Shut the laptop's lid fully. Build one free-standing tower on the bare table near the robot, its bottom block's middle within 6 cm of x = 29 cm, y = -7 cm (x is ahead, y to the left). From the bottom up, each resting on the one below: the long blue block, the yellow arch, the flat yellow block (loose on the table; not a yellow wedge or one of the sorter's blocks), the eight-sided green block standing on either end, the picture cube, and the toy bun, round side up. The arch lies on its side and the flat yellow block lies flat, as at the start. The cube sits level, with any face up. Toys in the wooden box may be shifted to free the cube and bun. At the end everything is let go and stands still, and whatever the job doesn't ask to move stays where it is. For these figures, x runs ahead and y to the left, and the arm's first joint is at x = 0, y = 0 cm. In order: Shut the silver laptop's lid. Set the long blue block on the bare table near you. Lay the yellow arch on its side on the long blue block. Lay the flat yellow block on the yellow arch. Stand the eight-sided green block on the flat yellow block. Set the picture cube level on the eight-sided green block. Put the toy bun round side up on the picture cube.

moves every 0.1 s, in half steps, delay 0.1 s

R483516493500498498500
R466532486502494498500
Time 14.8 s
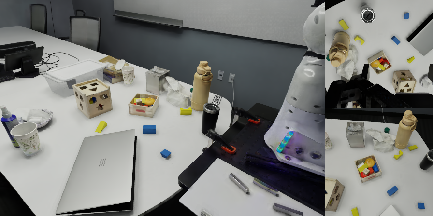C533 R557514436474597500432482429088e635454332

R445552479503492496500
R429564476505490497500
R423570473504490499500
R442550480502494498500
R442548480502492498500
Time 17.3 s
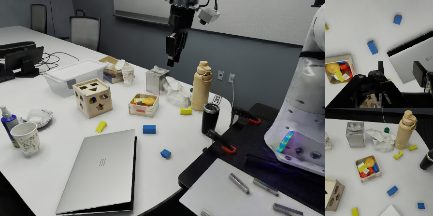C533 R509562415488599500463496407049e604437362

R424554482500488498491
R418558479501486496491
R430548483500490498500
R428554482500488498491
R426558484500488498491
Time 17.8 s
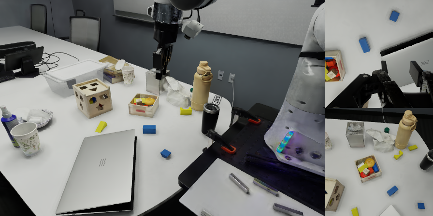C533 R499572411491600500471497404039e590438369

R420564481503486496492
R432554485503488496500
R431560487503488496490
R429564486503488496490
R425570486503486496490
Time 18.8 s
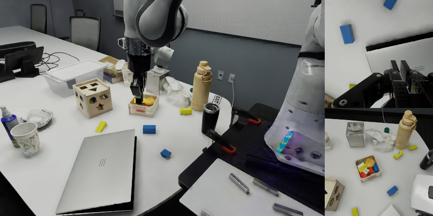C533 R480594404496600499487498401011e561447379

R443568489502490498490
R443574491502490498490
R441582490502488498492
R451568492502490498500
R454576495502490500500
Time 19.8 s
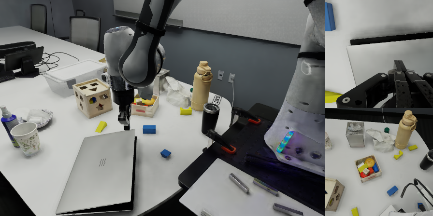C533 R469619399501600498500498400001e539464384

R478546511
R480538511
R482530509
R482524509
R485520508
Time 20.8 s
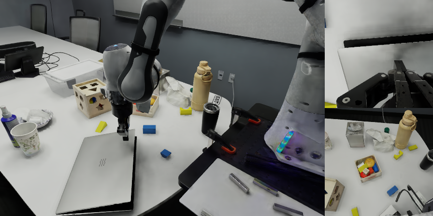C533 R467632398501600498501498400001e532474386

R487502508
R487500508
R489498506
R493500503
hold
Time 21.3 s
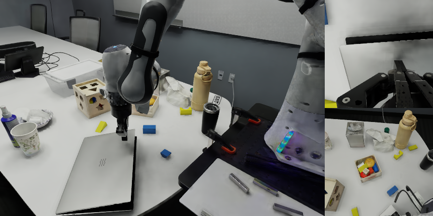C533 R466632399500600500502500400001e531475385

hold
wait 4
R502506500
R502512500
R502514500
R500518500
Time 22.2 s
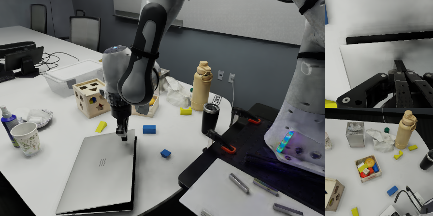C533 R466633399500600500501500400001e531476385

R498520500
R498520500
R498520502
R498520502
R498518502
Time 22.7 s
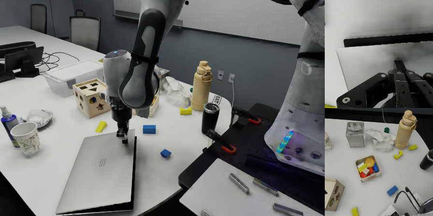C533 R466636399500600500501500400001e530478386

R498518500
R498520500
R498518500
R498520500
R498520500
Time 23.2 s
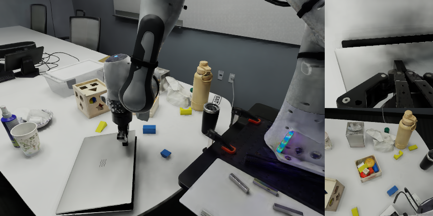C533 R466640399500600500501500400001e528481386

R498520500
R498520500
R498520500
R498520502
R498520502
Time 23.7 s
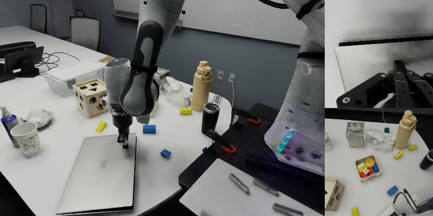C533 R466643399500600500501500400001e527483386

R498520502
R498520500
R498520500
R498520500
R498520500
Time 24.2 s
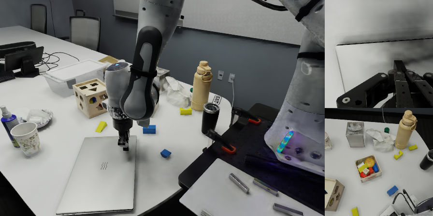C533 R466646399500600500501500400001e526486387

R500500500
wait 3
R500482500
R500462500
R510432514500500500514
R521404530500500500507
R545400548499500496519
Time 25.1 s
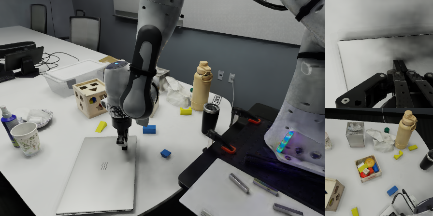C533 R464644400499600501501501400008e527484387

R567406562497500491510
R580420570496498489512
R571440550496496489500
R573452550495496479511
R573460550495496467511
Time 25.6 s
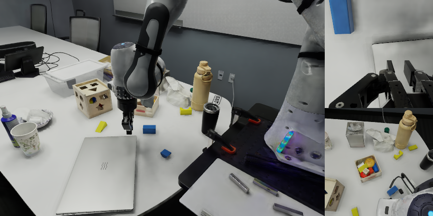C533 R470632413500600502499502400024e533475391

R564464545496494465509
R558468556496494473515
R556474566495494483515
R561482573494496489513
R553484557493496491500
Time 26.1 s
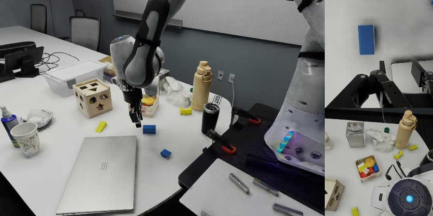C533 R479630424514599502499502400047e535473393

R547496546493496493507
R539506533495494495507
R532514526495494495505
R531518521495494495500
R525520518494494497500
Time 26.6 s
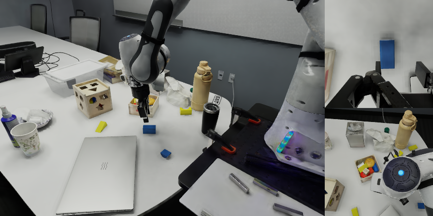C533 R486631433516599502499502400056e537474397

R516514513494496497500
R509514510494496499500
R503516505496496499500
R502518502496494501500
R502522502496494501500
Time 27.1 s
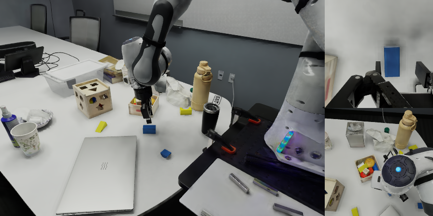C533 R488633435518598501499502400056e537476399

R502522502496494501500
R501520504496496501500
R501512504496496501500
R501506504496496501500
R501502504496496501500
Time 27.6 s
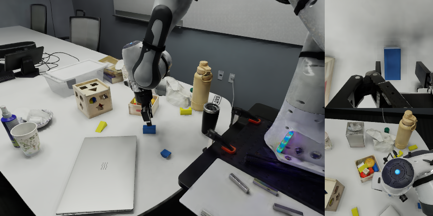C533 R488637435518598501499502400056e536478400

R502500502496496501500
R502500502496496501500
hold
hold
R497500493
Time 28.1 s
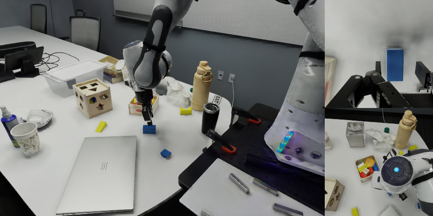C533 R489637436518598501500501400056e536478400

R495500491
R497500493
R499500496
hold
hold
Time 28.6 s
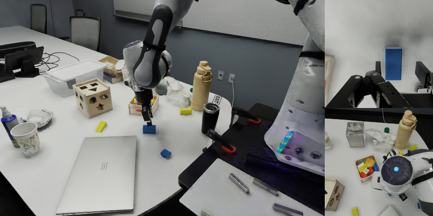C533 R488637435517598500501500400056e536479401

hold
R498518502
R495532503500498500500
R495534503
R495538503
R495538503
R493534505
R493530505
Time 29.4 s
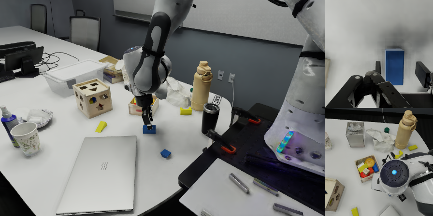C533 R489642435518598500501499400056e534483402

R495526505
R495524505
R495518505
R497516506
R497518506
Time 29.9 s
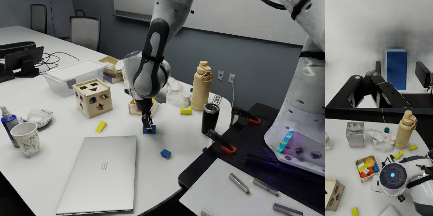C533 R488647435518598500502499400056e533486403

R497514504
R497510504
R497506504
R497502506
R497502504502500500460
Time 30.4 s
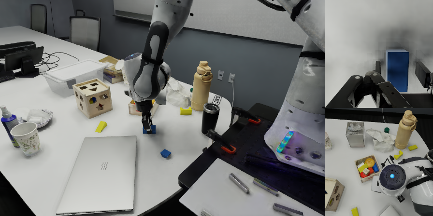C533 R488648435518598500502499400056e532488403

R499502504502500500460
R499502504500500500460
R502502502500500500460
R502500502500500500467
R502500502500500500470
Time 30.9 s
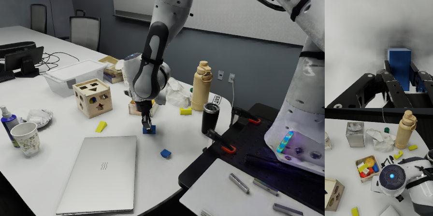C533 R488648436517598500502499400030e532488403

R502500502500500500470
R502500502500500500470
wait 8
R500480498
R502460498
R526432492
R549406484
R581406473
R601414462
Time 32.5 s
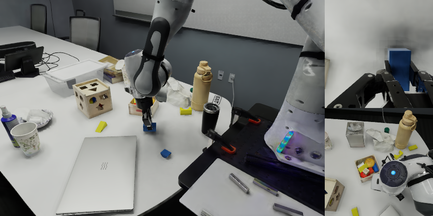C533 R489644436517599500502500400030e534484403

R613428456
R592446460
R592456460
R593462462
R601466462
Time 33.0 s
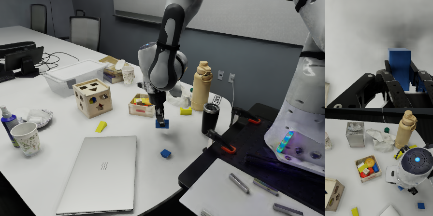C533 R504637432517598499501499400030e540474401

R582468469
R584470467
R587470465
R597472463
R580474468
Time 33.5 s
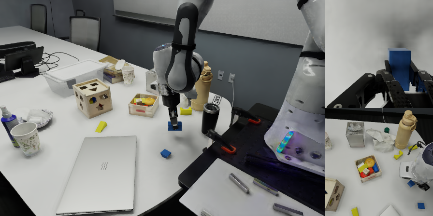C533 R518637427518598499501499400030e543470400

R580480466
R581486465
R589492464
R570490469
R557504473
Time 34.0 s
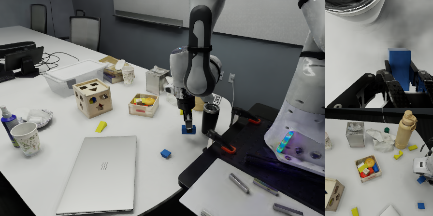C533 R533638423517598499500499400030e544469401

R544514477
R538524478
R531522481
R523524485
R514522490
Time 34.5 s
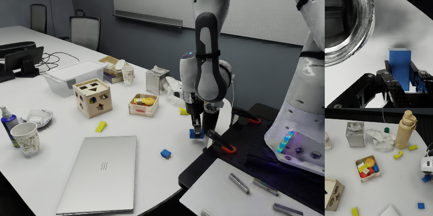C533 R540642420517599499500499400030e542472402

R507520493
R503516496
R500516500
R498516500
R498512500
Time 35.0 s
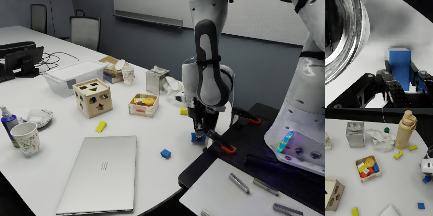C533 R542645419517599499501499400030e540476403

R498510500
R498508498
R496506497
R496506497
R496502497
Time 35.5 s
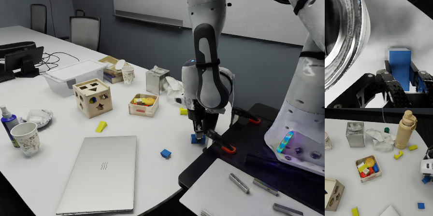C533 R542648419517599499501499400030e539478404

R496500497
R496498497
R496498497
R497498495
R498498498
hold
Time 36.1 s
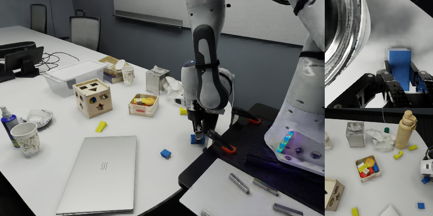C533 R542648419517599499502499400030e538478404

hold
hold
hold
hold
hold
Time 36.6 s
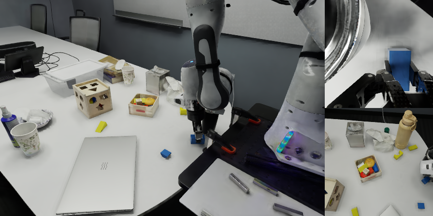C533 R541648419517598500502500400030e538478403

hold
R500500498500502500524
R500500498500502500524
R500500498500500500524
R500498498500500500517
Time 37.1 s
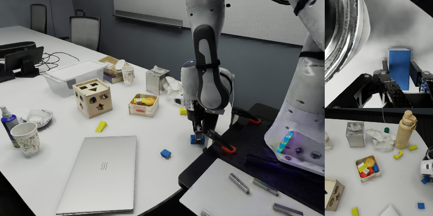C533 R541648419517598500501500400042e538478403

R500500498500500500507
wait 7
R502480498
R500460500
R497432520501498492500
R492406539502496486500
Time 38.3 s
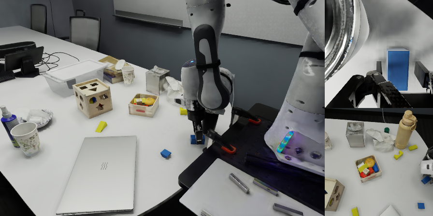C533 R542647419517598500501500400054e538477402

R490402563500494476500
R485406577499490469500
R482418588500488465500
R482436598499488467500
R481452602499488469500
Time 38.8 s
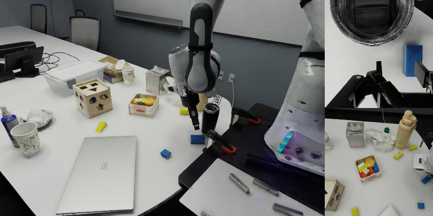C533 R539634430530595502503501400054e543467397

R483462605499488471500
R491472582498490477500
R490482584497492483500
R490488588496494489500
R488490601495496491500
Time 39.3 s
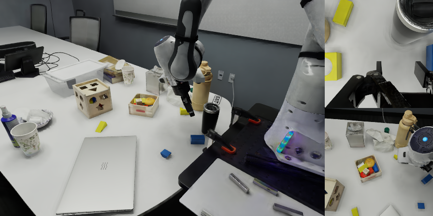C533 R535628445541591504507502400054e544467398

R492492586495496493500
R491496590495498493500
R489500589495498495500
R485504595495498495500
R487504579495498495500
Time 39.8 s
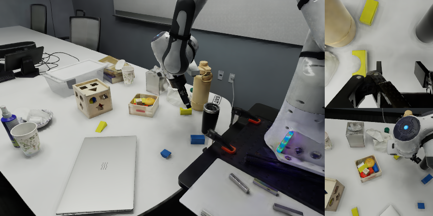C533 R533627460542591506508503400054e544470402

R487516569493498495500
R487526557493498495500
R488530549490500496500
R489532541490500496500
R490528535490500498500
